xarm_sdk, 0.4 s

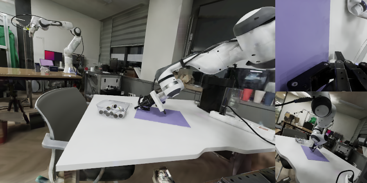R 713 167 19, 30 73 -62, 24 57 79, 0. Camera -13 387 287, 94 -28 -20, -26 -96 12
arm.set_servo_cartesian([713.5, 166.9, 18.8, 128.0, -0.3, 157.2])
arm.set_gripper_position(0)

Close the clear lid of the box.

arm.set_servo_cartesian([725.8, 197.3, 19.1, 128.2, -0.2, 157.0])
